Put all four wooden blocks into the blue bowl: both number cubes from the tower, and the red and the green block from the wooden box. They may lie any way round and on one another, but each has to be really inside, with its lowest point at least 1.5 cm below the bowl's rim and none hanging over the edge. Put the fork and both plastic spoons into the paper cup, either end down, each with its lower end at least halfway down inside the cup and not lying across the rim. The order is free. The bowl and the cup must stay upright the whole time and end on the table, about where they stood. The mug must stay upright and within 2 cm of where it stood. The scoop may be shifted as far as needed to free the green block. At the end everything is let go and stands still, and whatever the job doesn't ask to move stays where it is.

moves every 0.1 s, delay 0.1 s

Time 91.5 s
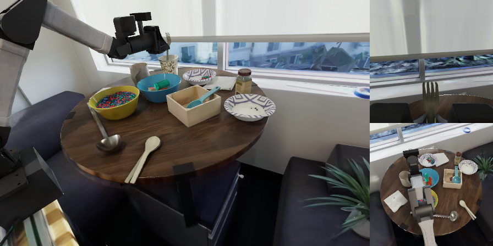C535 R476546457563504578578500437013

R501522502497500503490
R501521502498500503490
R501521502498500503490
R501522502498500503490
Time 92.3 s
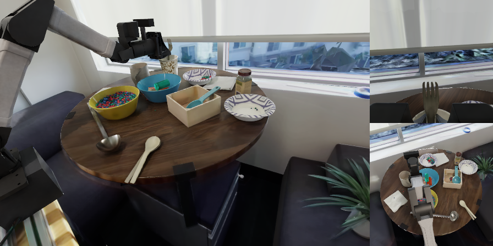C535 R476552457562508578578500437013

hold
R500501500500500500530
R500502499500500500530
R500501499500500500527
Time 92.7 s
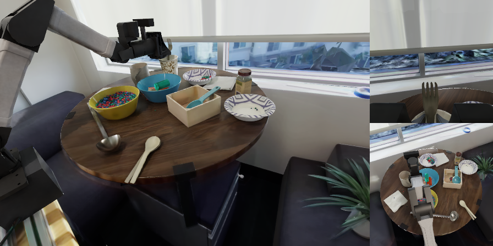C535 R476551457562507578578500437037

R499502500500500501505
R499503500
R499503499
R500503499
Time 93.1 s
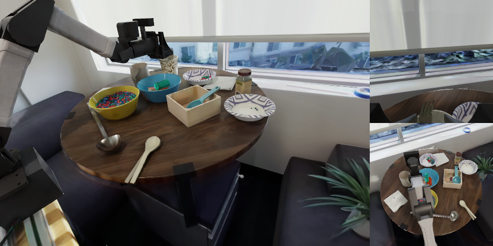C535 R476551458562507578578501437042

R500503499
R498490497
R496477495500499499500
R490462486498498499500
R485443479498497498500
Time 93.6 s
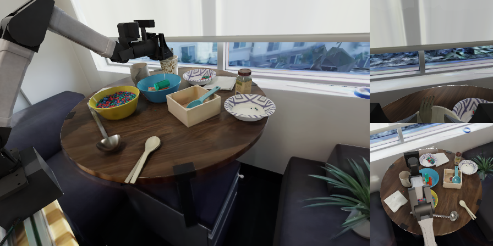C535 R475554456562513577578501438042

R480441463494495499500
R479446451490494500500
R481466431483493503500
R482484419478493505500
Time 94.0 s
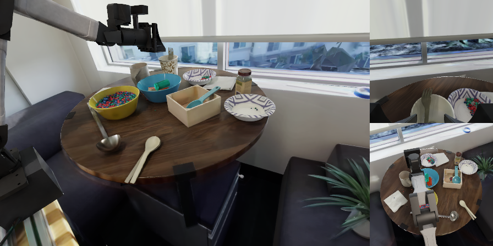C535 R468544442557530577581499441042

R483494414476492505507
R484496416476491504507
R486495419476489503507
R487496421476488503500
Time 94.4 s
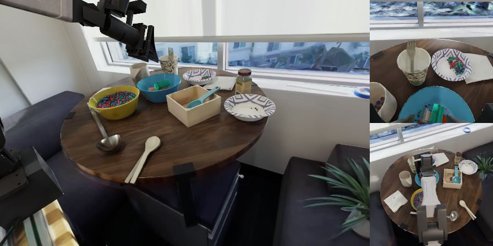C535 R463549411546562564584494446050

R492496423476488502505
R497493426477488500505
R505489429478487498506
R510488429478487497500
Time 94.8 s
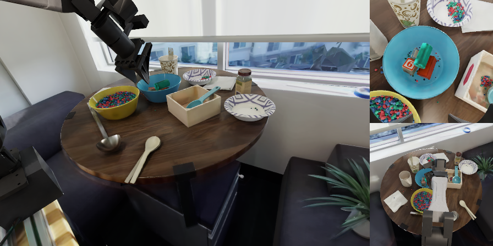C535 R458557383528586543589494454055

R517493429478487496505
R520502427476488497500
R525514427477490499505
R527522428477492502500
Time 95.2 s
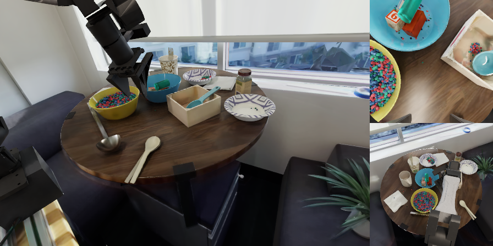C535 R461560361520595525593490464060

R531522439482494502500
R533519449486495501500
R530510466491496498500
R524504477494496498500
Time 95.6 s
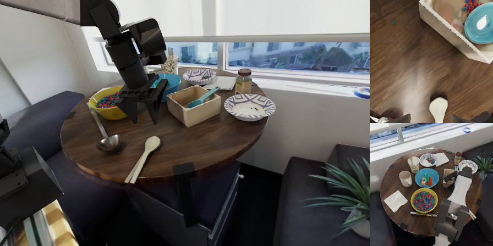C535 R469570344513598511594491466062

R516497488496496497500
R512493493497497496500
R508491495498498496500
R508491495498498496500
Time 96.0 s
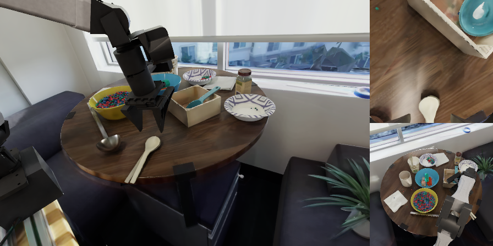C535 R471572342513599510594491468062

R508491496498498496500
R507491496498499497500
R507492496499499497500
R504494497
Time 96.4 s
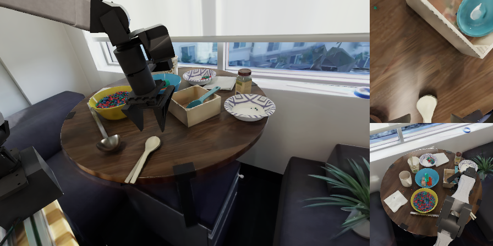C535 R473570341515598509595489469062

R501497497
R500498499
R500498500
R500498501
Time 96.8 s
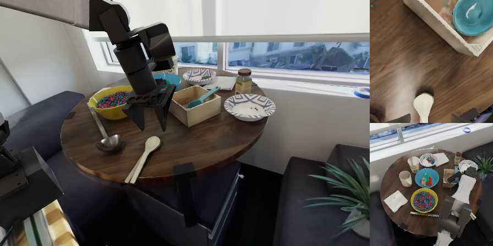C535 R473570341515598509595488470062

R500498501
R500498501
R500498501
R500498501
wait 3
R497511499499500503500
R495523497498500507500
R494532496498500510500
R492539495497500512500
R493535496498500510500
R494527497498500508500
R495522497499499506500
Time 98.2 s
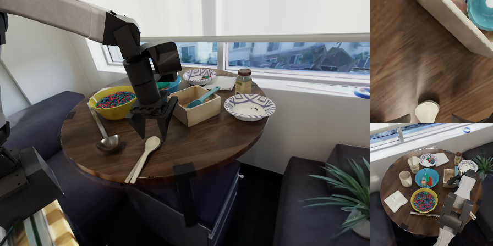C535 R472578340507600507595496470062

R495521497499499506500
R495518497499499505500
R495516498499500505500
R496514498499500504500
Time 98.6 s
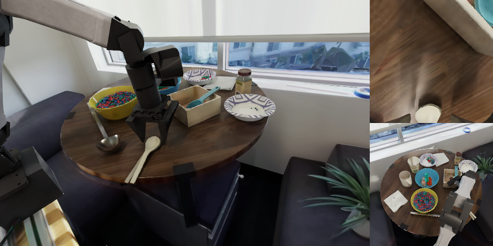C535 R471580340505600506595497470062

R496514498499500504500
R496513498499500504500
R496513498499500504500
R497511498499500503500
R498506499
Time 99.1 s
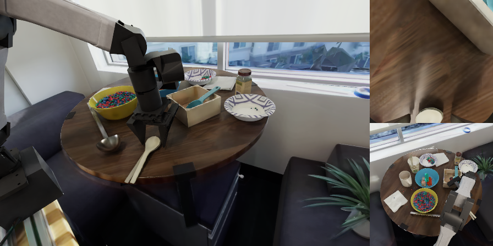C535 R471583340502600506595500470062

R499502499
R499502499
R499502499
R499502499
R499502500
R499502500
R499502500
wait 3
R499501500500500500460
R499501500500500501460
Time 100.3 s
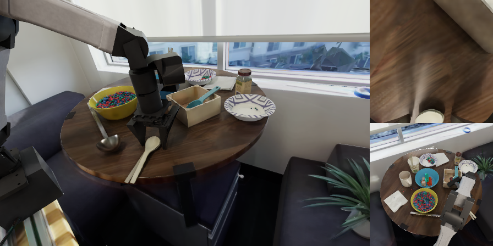C535 R470583339502600505595500470048

R499500500500500501460
R499500500500500500469
R499500500500500500469
R499500500500500500469
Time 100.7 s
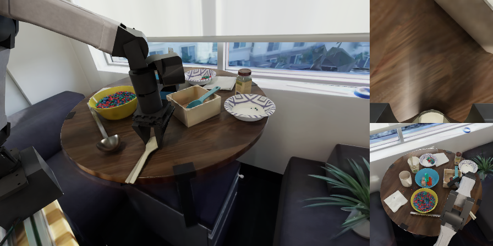C535 R470584339501600505595500470032

R499483506505500497490
R499466512510500494490
R499439515517503488490
R500414518524507483490
R502403530528509479490
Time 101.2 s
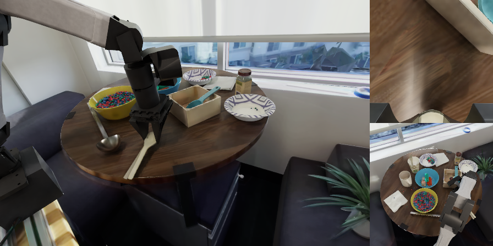C535 R470573341508599515595497468032

R502405542530509480490
R502415559530508482490
R502420570529507483490
R499422581528505484490
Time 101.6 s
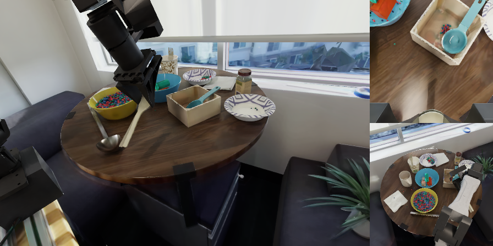C535 R472551352529589536590488458032

R496422583528505485490
R494424582527505486490
R491425580527505487490
R490427580526505488490
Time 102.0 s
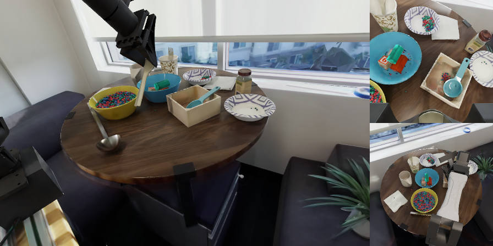C535 R473535378543572555587484453032

R489427578526505489490
R491426576526506488490
R492428574527507488490
R495432575528507489490
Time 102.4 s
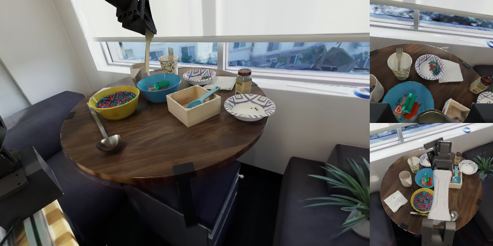C535 R471516406552548570584484449032

R497438576529506490490
R502448577531506491490
R503457576533505491490
R507492568527505496490
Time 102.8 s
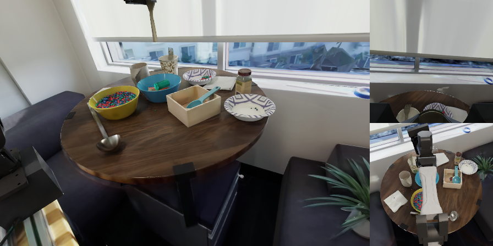C535 R472499434559512580580487442032

R510524559521504501490
R511553544511503506490
R510572533503502510490
R506573522497502511490
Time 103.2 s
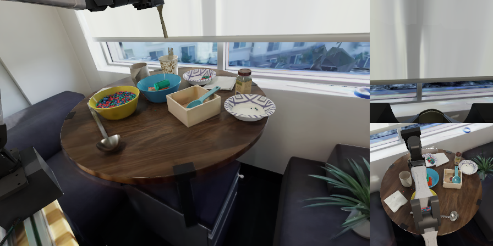C535 R477512450562498579578496438032

R502563515496501509490
R498548511497500507490
R497541509497499506490
R496536509497499506490
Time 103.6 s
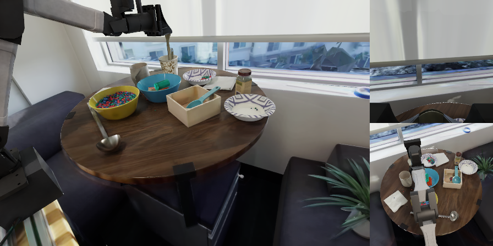C535 R479532453563509577578498437032

R496534509497499505490
R496533508497499505490
R495532508497499505490
R495527508498499505490
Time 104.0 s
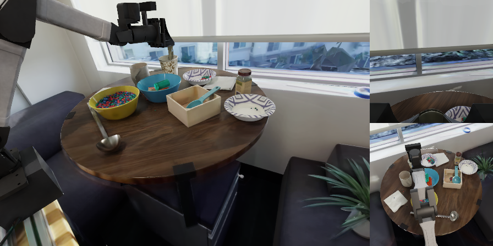C535 R480544454562516577578498437032

R495523507499499504490
R494513507
R494505506
R493500506
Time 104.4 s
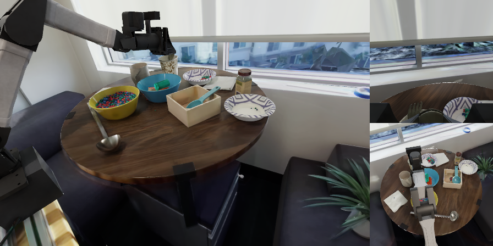C535 R481550454562519576578499437032

R493499506
R493500506
R493500506
R494500505
R496500503
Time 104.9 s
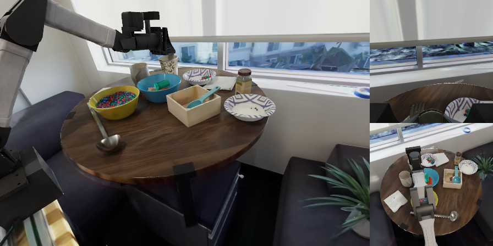C535 R479550456561519577578500438032

hold
hold
hold
hold
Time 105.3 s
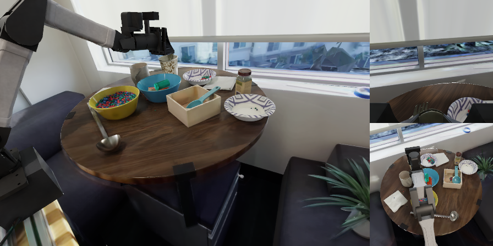C535 R479550456561519577578501438032

R501500499500500500523
R500500499500500500523
R501500499500500500522
hold
hold
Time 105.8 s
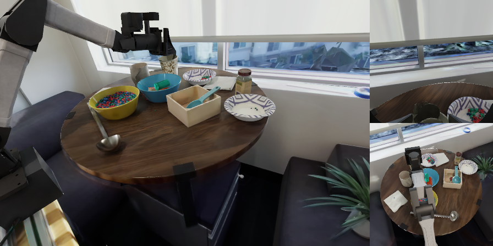C535 R479550456561519577578501438054

hold
hold
hold
R497479496503500497500
R493460492505500495500
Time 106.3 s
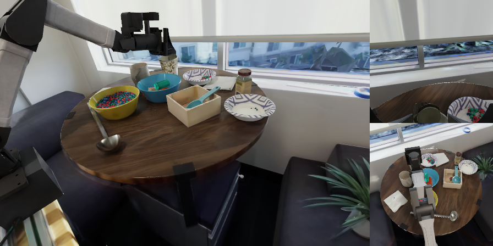C535 R479550456561518577578501438054

R482455478505500496515
R472445465505500495515
R474442467506500495512
R480449474505500495500
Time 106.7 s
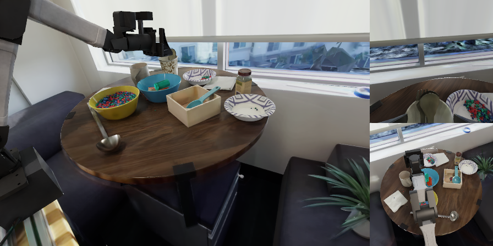C535 R472545447561518577578501438070

R489465486504500496500
R494480492502500498500
R497485496
R497483496502500498500
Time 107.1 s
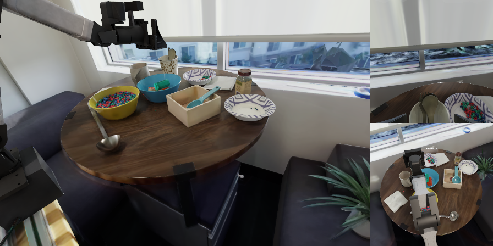C535 R470540445561516577578501438074

R497482497502500498500
R498482496502500498500
R498482497502500498500
R498485497
R499492499
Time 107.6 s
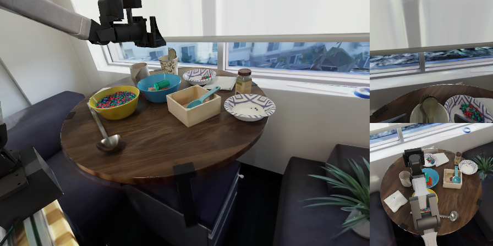C535 R469536444562513578578501438074

hold
R500504500
R501503500
R500503501
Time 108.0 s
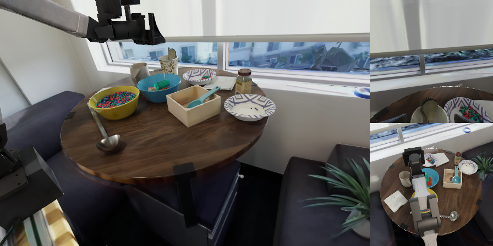C535 R469535444562513578578501438074

R500503501
R501502500
R501502500
R500502501
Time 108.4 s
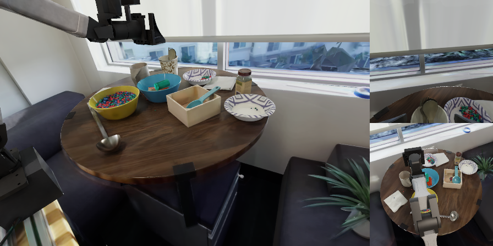C535 R469535444562513578578501438074

R500502501
R500502501
R501502500
R501502500
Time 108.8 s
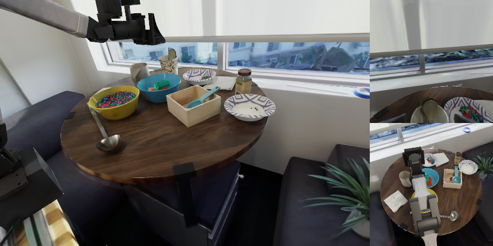C535 R469535444562513578578501438074

hold
R500502501
R500502501
R500502501
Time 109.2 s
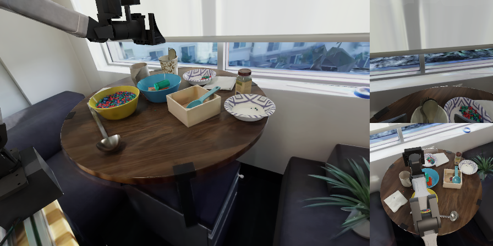C535 R469535444562513578578501438074

done
